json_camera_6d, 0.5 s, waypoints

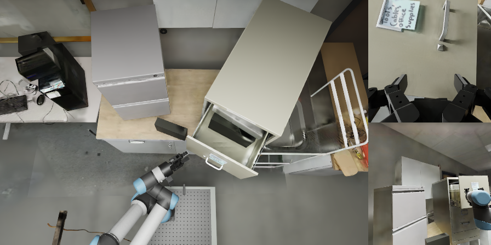R 15 176 1168, 83 -50 24, 5 49 87, 76. Camera 1720, 0 -30 -95
{"arm": {"position": [0.015, 0.176, 1.168], "rotation": [0.551, 0.715, -0.431, 0.046, 0.489, 0.871], "gripper": 0.076}}

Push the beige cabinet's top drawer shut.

{"arm": {"position": [0.030, 0.148, 1.177], "rotation": [0.660, 0.648, -0.380, 0.082, 0.441, 0.894], "gripper": 0.004}}
